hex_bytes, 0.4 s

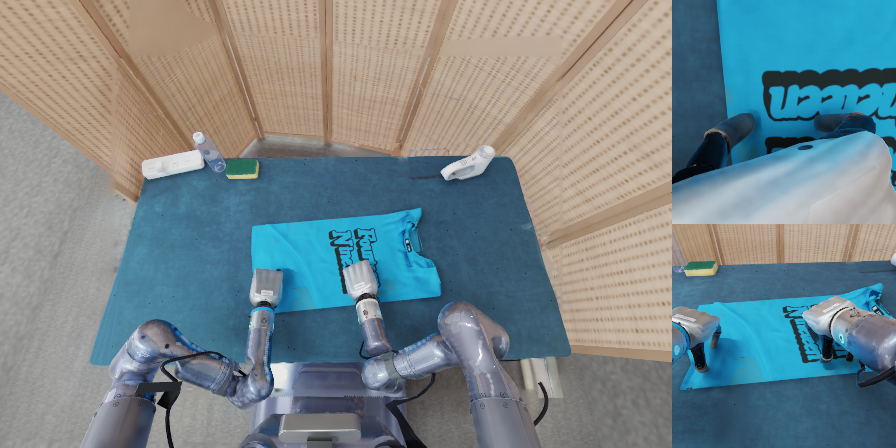R 69 832 129, 0 100 0, -15 0 99, 53, tips 13 84 135, 4 131 153, -5 80 82, -21 79 76, -36 78 70. L -183 833 112, 0 100 0, -4 0 100, 54, tips -9 84 135, 3 132 153, 12 75 84, 26 81 77, 40 82 66. Camera 859, 1 93 37, 100 -1 0

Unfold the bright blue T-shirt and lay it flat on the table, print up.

80180288C7EC7E68176918008008008008008008008008008008008008008008008007FD88480080080066D800800800800800800800800800800800800800800800
